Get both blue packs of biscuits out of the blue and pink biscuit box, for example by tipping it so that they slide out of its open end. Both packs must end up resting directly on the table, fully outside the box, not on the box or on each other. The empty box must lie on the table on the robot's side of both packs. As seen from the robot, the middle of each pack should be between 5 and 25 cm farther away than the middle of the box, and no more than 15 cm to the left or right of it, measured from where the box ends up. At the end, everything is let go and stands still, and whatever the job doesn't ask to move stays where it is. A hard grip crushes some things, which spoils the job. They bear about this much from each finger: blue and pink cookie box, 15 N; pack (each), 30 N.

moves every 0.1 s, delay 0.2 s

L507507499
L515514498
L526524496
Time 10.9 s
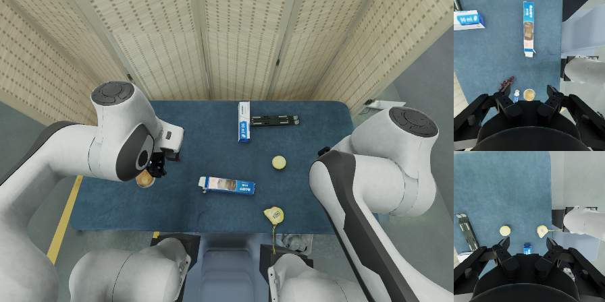C568 R570651284497600495487495401085e558561171 L448650300497600497487497401085e433561185

L534533494500499499500
L538539492
L539541492
L538541492499497499500
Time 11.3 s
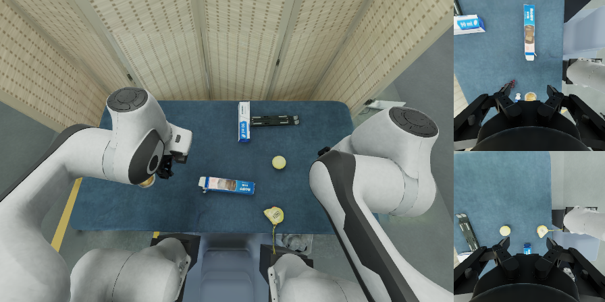C568 R570651284497600495487495401085e558561171 L454655300498600499486498401085e433560187

L538541492500497499500
L529533493499497499500
L529532493
L530533493499497499500
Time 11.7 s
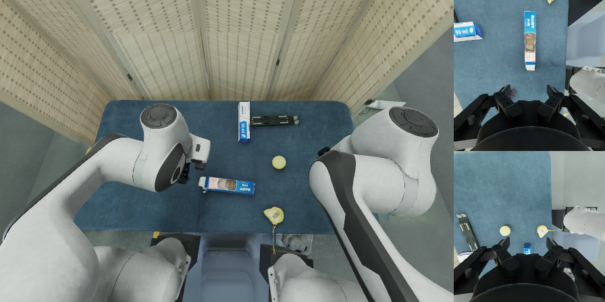C568 R570651284497600495487495401085e558561171 L465665298498600499486499401085e434558192

L535536493
L527530493
L528532493
L529533493500497500500
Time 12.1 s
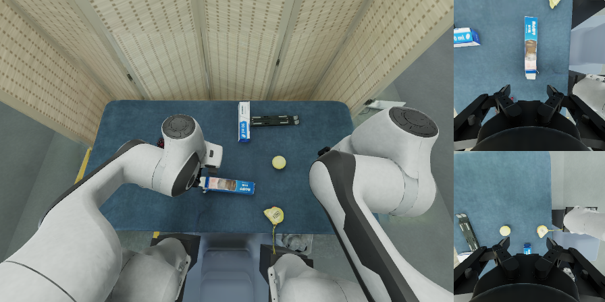C568 R570651284497600495487495401085e558561171 L474673297499600500487499401085e436556198

L534537493500497499500
L528532492
L528532492
L525530493499497500500
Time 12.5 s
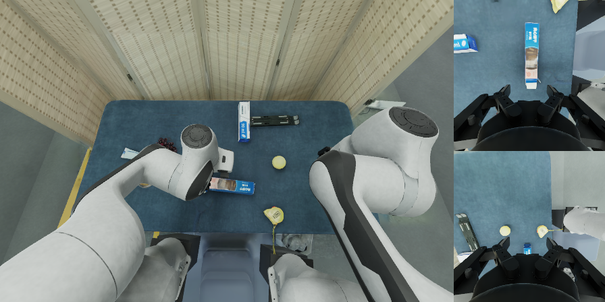C568 R570651284497600495487495401085e558561171 L482681296499600501488501401085e439555206

L525528494499497499500
L524525494
L521522495
L516516497
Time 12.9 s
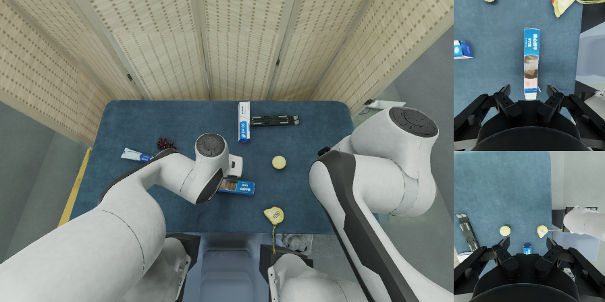C568 R570651284497600495487495401085e558561171 L489688295499600501489501401085e442554213

L514513498
L513512499
L512511499
L512511498
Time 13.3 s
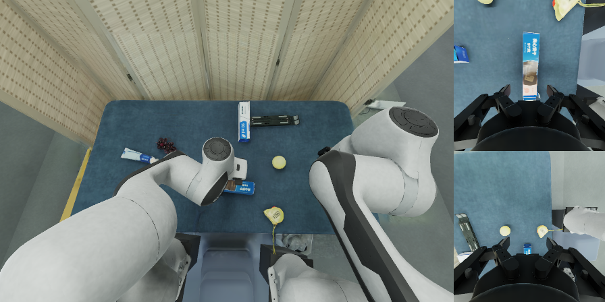C568 R570651284497600495487495401085e558561171 L493692294500600501489501401085e445554218

L511511498
L511511498
L509510499
L507508499
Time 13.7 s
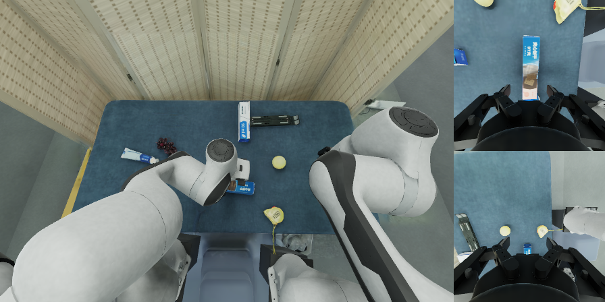C568 R570651284497600495487495401085e558561171 L496694294501600500490501401085e446554221

L505507500
L503505500
L503504500
L502504500
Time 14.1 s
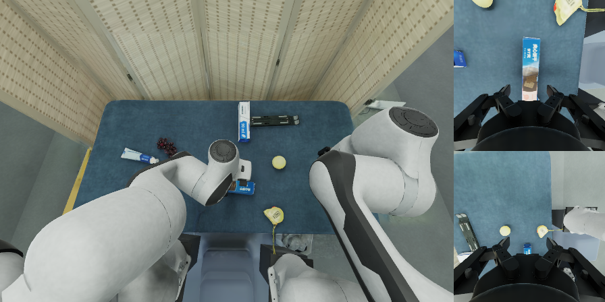C568 R570651284497600495487495401085e558561171 L497695293501600500490500401085e447554223

L502504499
L502504499
L502503499
L501502500
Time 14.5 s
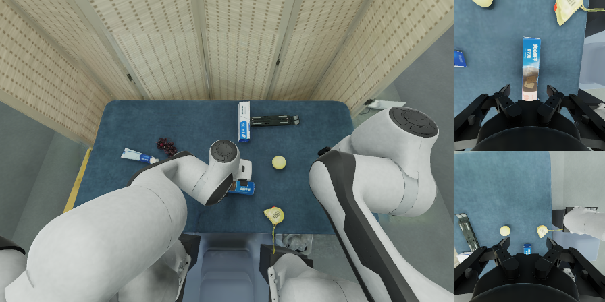C568 R570651284497600495487495401085e558561171 L497696293500600500490500400085e447554224

hold
hold
hold
hold
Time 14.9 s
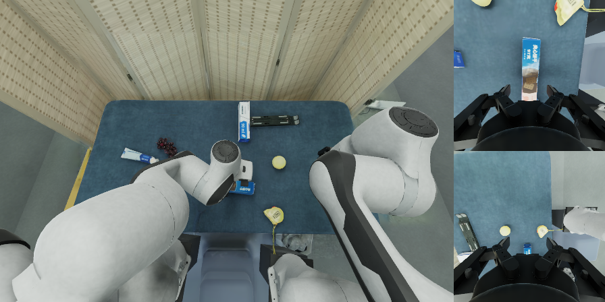C568 R570651284497600495487495401085e558561171 L498696293500600500490500400085e448554225

L502505499
L506510498
L512523495500502500500
L516532493
L514530494
L511531495498501500485
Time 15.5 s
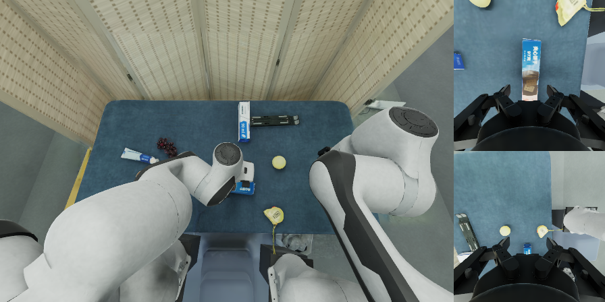C568 R570651284497600495487495401085e558561171 L500699293500600501489501401085e449555228

L508529499499501500485
L505525501499501500488
L502523502
L499520504
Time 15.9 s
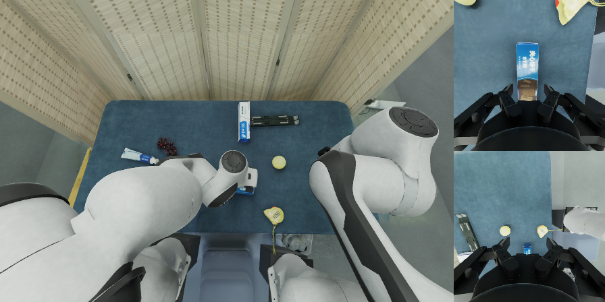C568 R570651284497600495487495401085e558561171 L503707291499600501487501401071e452557238

L498517504
L498514504
L499512503
L500511502
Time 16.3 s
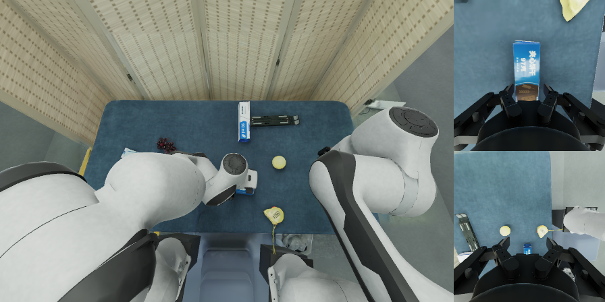C568 R570651284497600495487495401085e558561171 L503713291500600500487500401070e454559245

L500511502
L500510502
L499508502
L499505502
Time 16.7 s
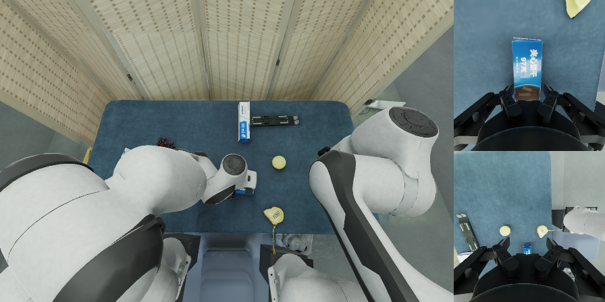C568 R570651284497600495487495401085e558561171 L503716291500600500487500401070e455561248

L499503502
L499501502
L499501502
L499501502
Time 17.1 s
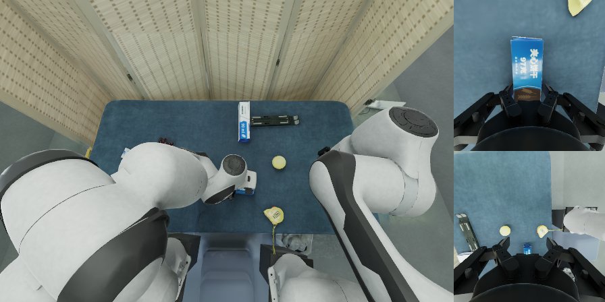C568 R570651284497600495487495401085e558561171 L504717291500600500487500401070e456562250

L499501502
hold
hold
hold
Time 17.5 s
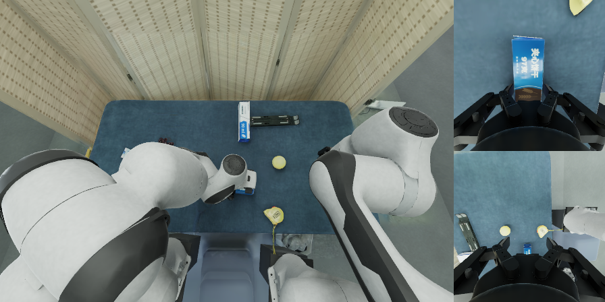C568 R570651284497600495487495401085e558561171 L503718291500600500487500401070e456562250

hold
L500500500500500500479
L500499500500500500479
L500499500500500500482
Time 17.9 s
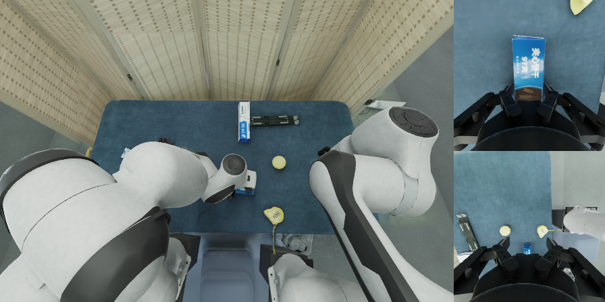C568 R570651284497600495487495401085e558561171 L503718291500600500487500401068e456562250

L500499500500500500491
hold
hold
hold
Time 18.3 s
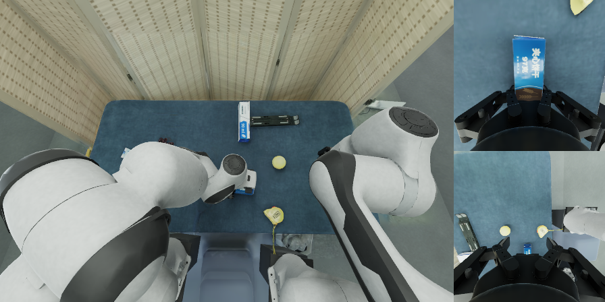C568 R570651284497600495487495401085e558561171 L503718291500600500487500401049e456562250

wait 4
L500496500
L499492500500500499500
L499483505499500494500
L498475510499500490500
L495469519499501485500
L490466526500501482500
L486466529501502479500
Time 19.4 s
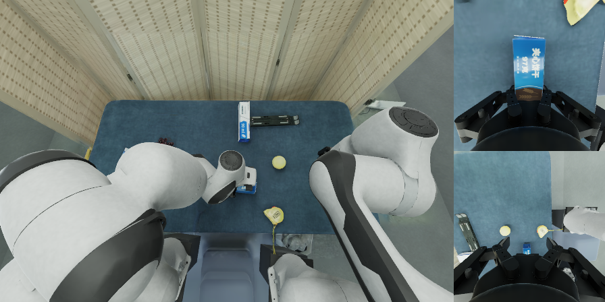C568 R570651284497600495487495401085e558561171 L506714294509600496489497401049e454561249

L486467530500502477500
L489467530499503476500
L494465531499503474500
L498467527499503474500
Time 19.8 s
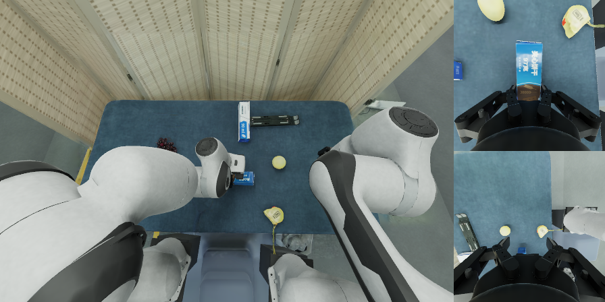C568 R570651284497600495487495401085e558561171 L503707301527596496490498400049e449559245

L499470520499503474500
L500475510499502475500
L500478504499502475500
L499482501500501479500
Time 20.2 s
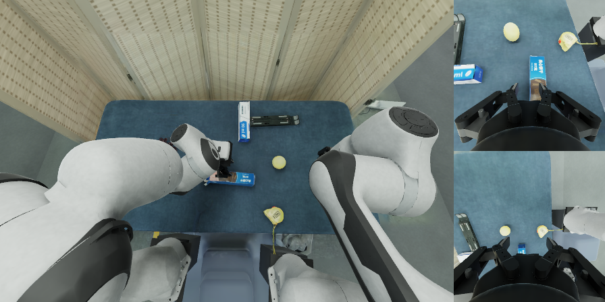C568 R570651284497600495487495401085e558561171 L502699309550586493489498401049e446557243

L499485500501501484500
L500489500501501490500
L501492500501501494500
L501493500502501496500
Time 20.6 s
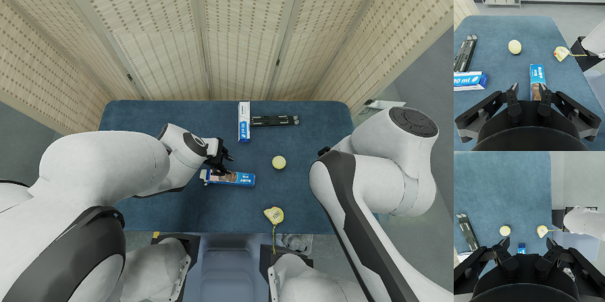C568 R570651284497600495487495401085e558561171 L502695310566575491488498401049e444557244

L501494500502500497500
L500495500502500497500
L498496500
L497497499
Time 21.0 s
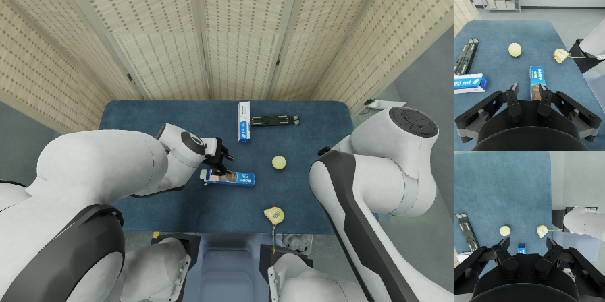C568 R570651284497600495487495401085e558561171 L503694310568573491488499401049e443557244

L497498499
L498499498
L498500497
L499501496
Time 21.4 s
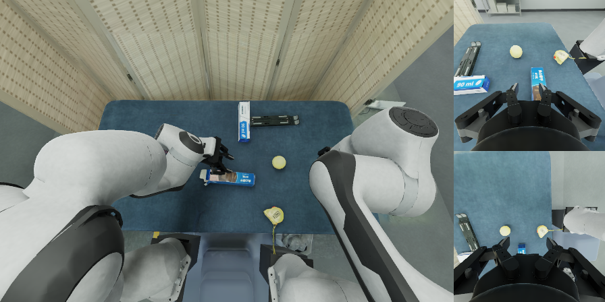C568 R570651284497600495487495401085e558561171 L503693310569572492488500401049e443557243

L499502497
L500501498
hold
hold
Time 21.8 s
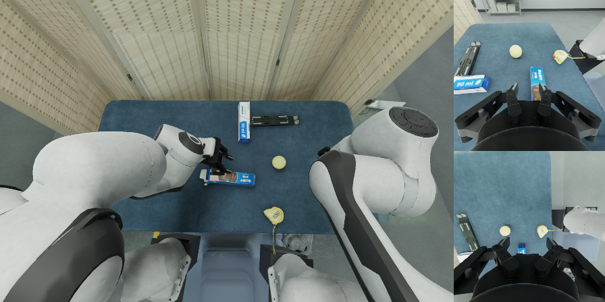C568 R570651284497600495487495401085e558561171 L502693310569572492488500401049e443557242

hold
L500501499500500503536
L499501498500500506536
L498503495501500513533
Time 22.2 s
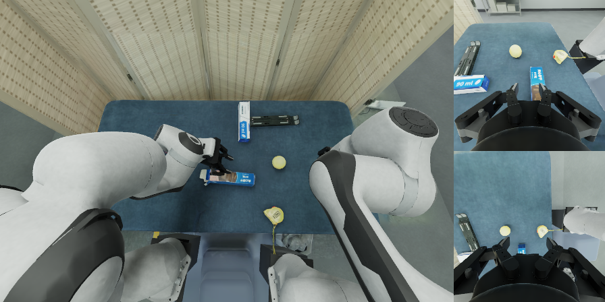C568 R570651284497600495487495401085e558561171 L502693310569572492488500401050e444557242

L496504492502499520525
L495505490502499526516
L495503489503498529508
L494502490503498529500
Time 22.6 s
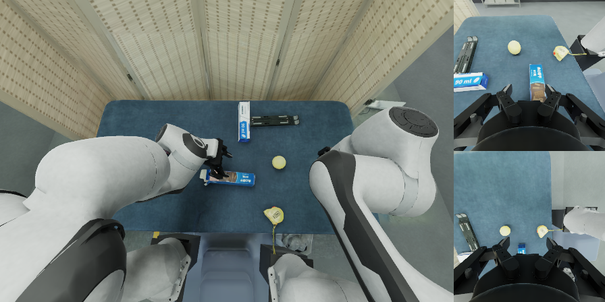C568 R570651284497600495487495401085e558561171 L501694308562578492487500401081e445556239

L493502491504498529500
L492502492504497528500
L492502493505497527500
L495502496504497520500
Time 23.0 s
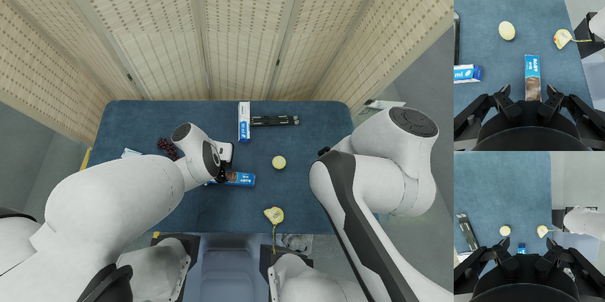C568 R570651284497600495487495401085e558561171 L500695305538592493487498401085e450555232

L496501497505497519500
L495502498505497520500
L496501501504498515500
L499500501504498512500
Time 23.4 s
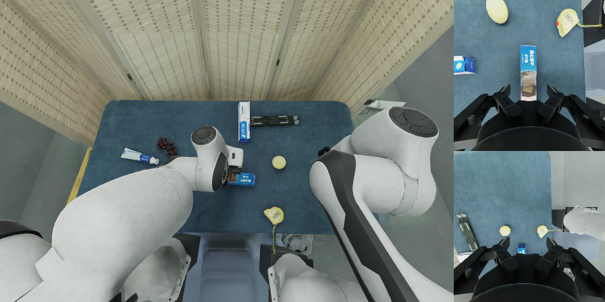C568 R570651284497600495487495401085e558561171 L498696301516599496489497401085e452555228

L499499502503498510500
L500499502503498508500
L502498503502499505500
L503497504502499503500
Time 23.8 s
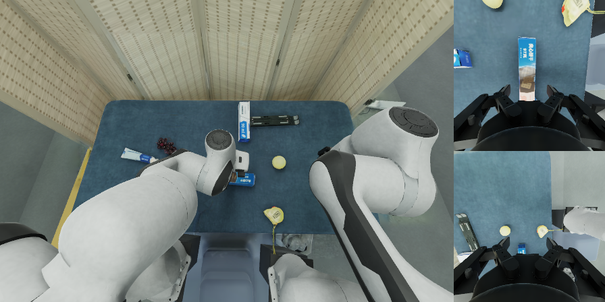C568 R570651284497600495487495401085e558561171 L497697300503600498490499401085e453555227

L503497505
L503497505
L504497504
L505497504
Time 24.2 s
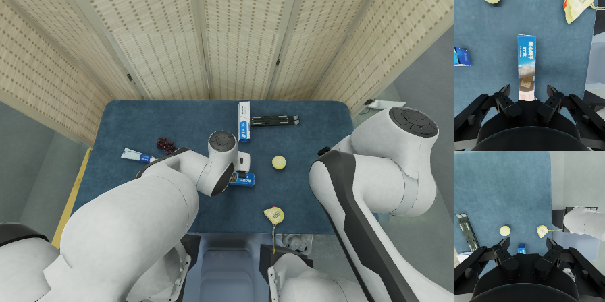C568 R570651284497600495487495401085e558561171 L496697300501600499491499400085e453555226

L505497504
L504497503
L502498502
hold
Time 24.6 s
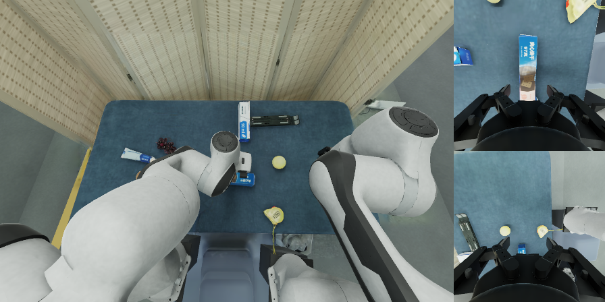C568 R570651284497600495487495401085e558561171 L497696301499600500491500400085e454555226

hold
hold
hold
L504506499
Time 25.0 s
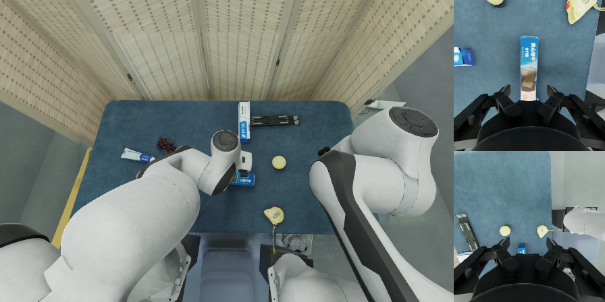C568 R570651284497600495487495401085e558561171 L497696301499600501491500400085e453555227

L508512499
L516524499
L524534498499501497500
L527531498497500494500
L527534496495499492485
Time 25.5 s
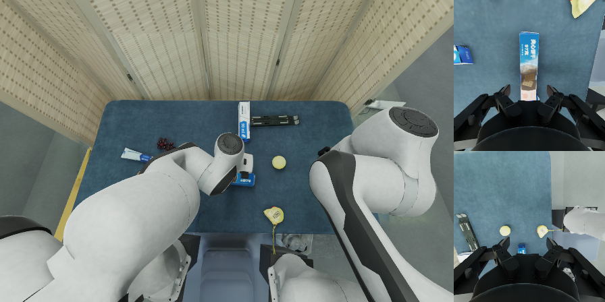C568 R570651284497600495487495401085e558561171 L497698302494600503490503401085e452556230

L522533497495499492485
L518531498496499493488
L516529495496500494500
L515526494497500495500
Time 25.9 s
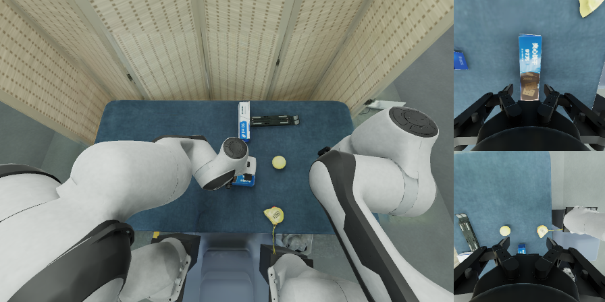C568 R570651284497600495487495401085e558561171 L500705302495600503490502401071e446558246

L514523495498500496500
L513520495498500496500
L512518495498500496500
L511518495498500496500
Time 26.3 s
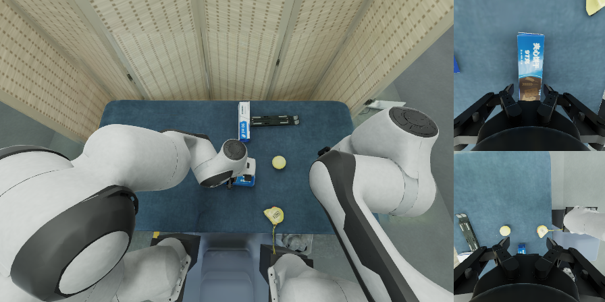C568 R570651284497600495487495401085e558561171 L501711302496600501490501400070e445562254

L510518495498500496500
L510518495498500496500
L511515495498500496500
L511512494498501496500
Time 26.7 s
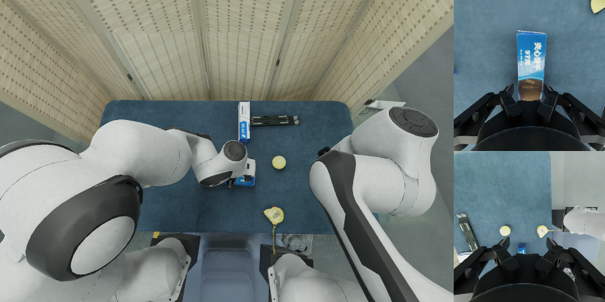C568 R570651284497600495487495401085e558561171 L501714302497600501490501400070e445563257

L511510494498501496500
L510509494499501496500
L509509495499501497500
L509509494499500497500
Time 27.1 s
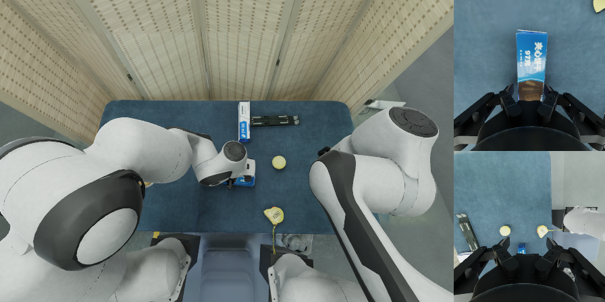C568 R570651284497600495487495401085e558561171 L502715302497600501490501400070e445564259

L508508494498500497500
L506506496
L503503499
hold
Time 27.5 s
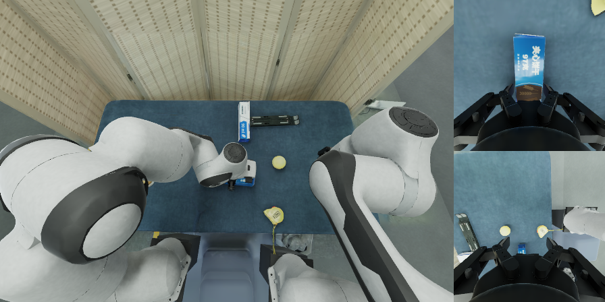C568 R570651284497600495487495401085e558561171 L503717301499600500490500400070e445565261

L500499502
L499498501
L499498500
hold
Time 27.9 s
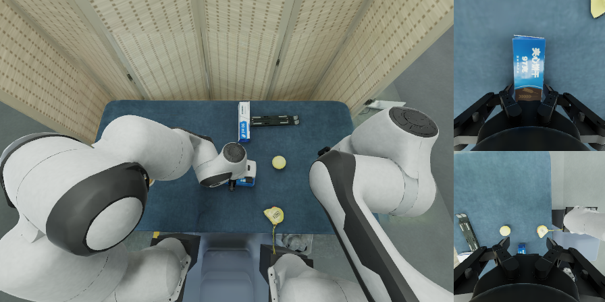C568 R570651284497600495487495401085e558561171 L504718301500600499491499400070e445566262

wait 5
L499498500500501501479
L499498500500501501479
L499498500500500501482
L499499500500500501491
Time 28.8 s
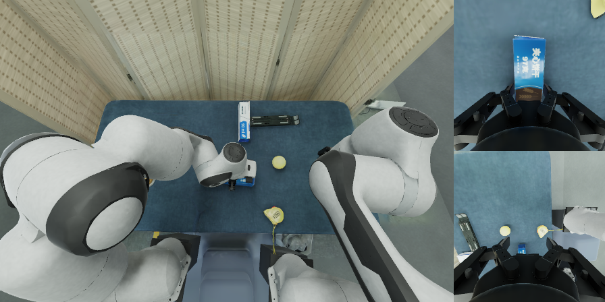C568 R570651284497600495487495401085e558561171 L504718301500600499490500400062e445566262

L498499500
L498499500
L498499500
hold
hold
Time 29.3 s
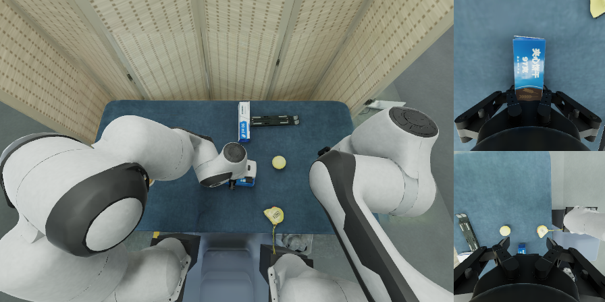C568 R570651284497600495487495401085e558561171 L504717301500600500490500401049e445566262

hold
hold
hold
hold
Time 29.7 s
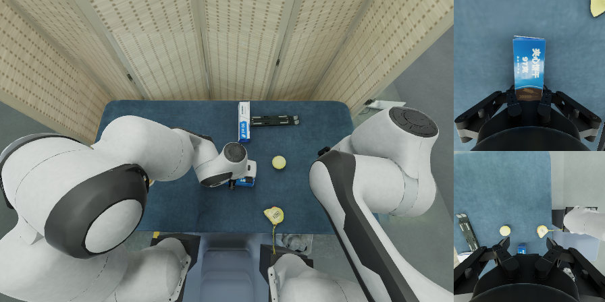C568 R570651284497600495487495401085e558561171 L504717301499600500490500401049e445566262

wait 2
L500497500
L500493500
L500489500
L499487500
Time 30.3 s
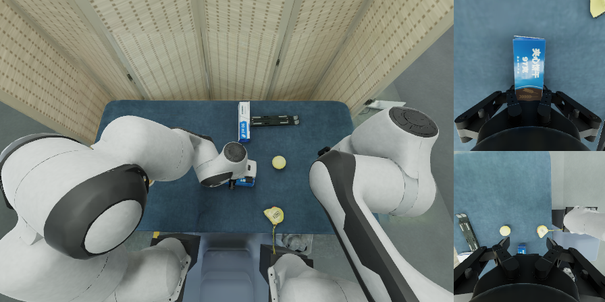C568 R570651284497600495487495401085e558561171 L504717301500600499490499400049e445565261

L497490500
L496494499
L496498498
L497500497
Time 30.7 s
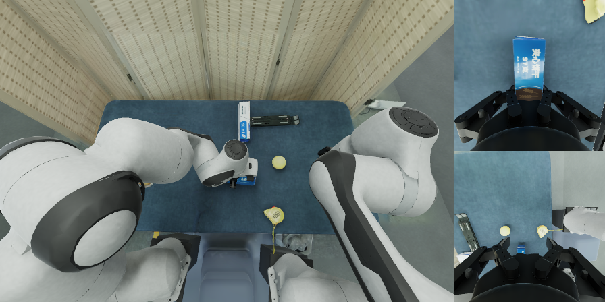C568 R570651284497600495487495401085e558561171 L505714301500600499490499400049e445564259

L497501497
L498500498
hold
hold
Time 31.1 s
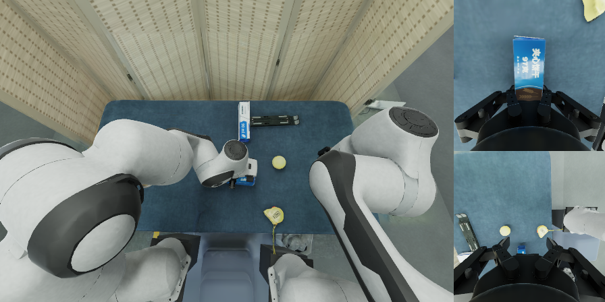C568 R570651284497600495487495401085e558561171 L504714301499600499490499401049e445563258

hold
hold
hold
hold
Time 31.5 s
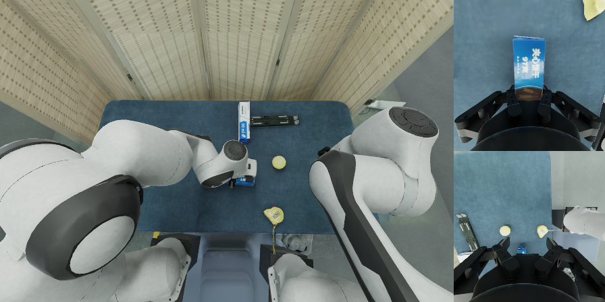C568 R570651284497600495487495401085e558561171 L504713301499600499490499401049e445563257

hold
L501497501500500496500
L501494503500500493500
L499487506499500486500
L497481509499500482500
L495476511499500478500
L494474513499500476500
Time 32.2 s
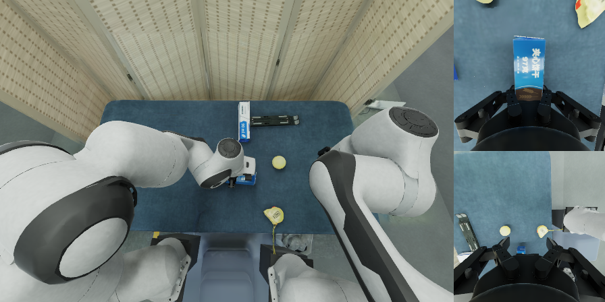C568 R570651284497600495487495401085e558561171 L505711301508600498490499400049e442562256

L497473512499500475500
L503472512498500472500
L511471510496500469500
L516469508496500466500
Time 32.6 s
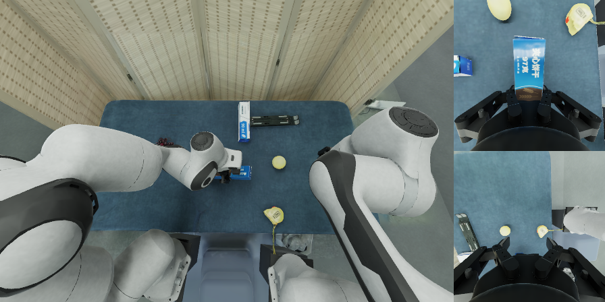C568 R570651284497600495487495401085e558561171 L500704305526597498490501401049e428562253

L519469505496500465500
L519470503496500464500
L519473502497500469500
L518476502498500473500
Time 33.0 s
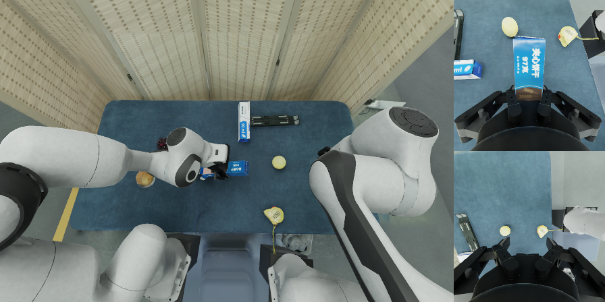C568 R570651284497600495487495401085e558561171 L499699307548588495490500400049e406569255

L516482502498500481500
L513487502499500487500
L511492502499501492500
L508495502500501495500
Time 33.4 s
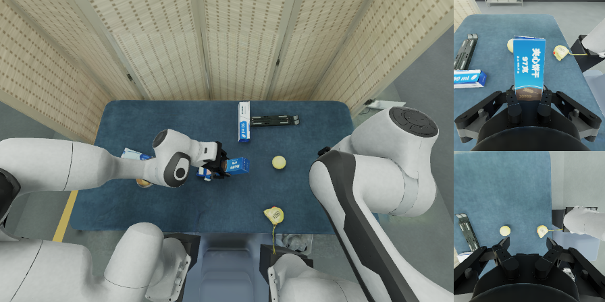C568 R570651284497600495487495401085e558561171 L501694307565576494491500400049e389580255

L506497503500501496500
L505497503500501497500
L504497503500500497500
L503498504
